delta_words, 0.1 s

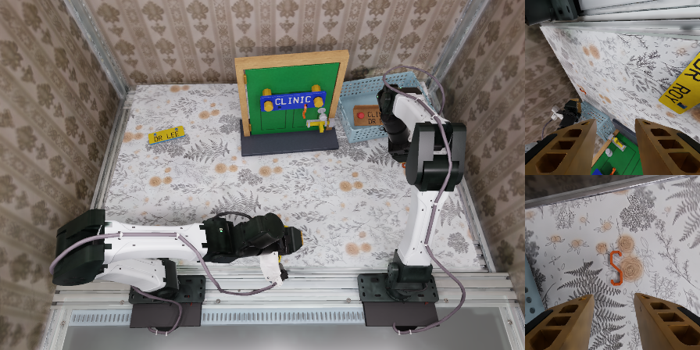R 416 882 574, 49 87 -9, -19 1 -98, 38. L 48 825 281, 65 70 29, -75 65 13, 38. Camera 950, -3 87 49, 100 3 0

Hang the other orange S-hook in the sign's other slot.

R right 1 down 4 near 1 tipaway 0 open 1 L right 0 open 1
